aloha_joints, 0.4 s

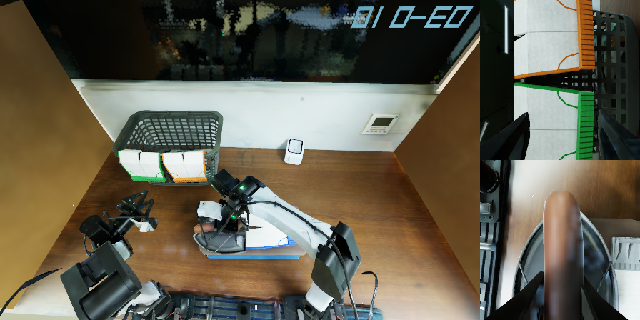R joints 47 97 88 -65 -23 -39, 207 69 191, -11 45 -88, 99 2 -11, 29. L joints 45 83 23 52 73 96, 315 338 201, 89 -46 -3, -4 -1 -100, 58. Camera -63 -19 862, 65 2 -76, 1 -100 -2
[0.789, 1.444, 0.401, 0.915, 1.273, 1.680, 0.55, 0.813, 1.699, 1.533, -1.128, -0.396, -0.683, 0.27]

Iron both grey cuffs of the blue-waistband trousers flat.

[0.789, 1.444, 0.401, 0.915, 1.273, 1.680, 0.55, 0.575, 1.661, 1.557, -1.203, -0.422, -0.942, 0.00]
